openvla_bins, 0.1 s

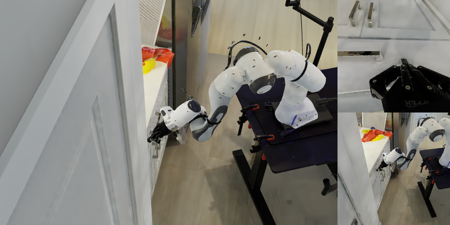R -97 140 2327, -63 50 59, -11 70 -70, 3. Camera 1762, 0 -63 -78

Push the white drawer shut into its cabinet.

138 127 125 127 132 125 129
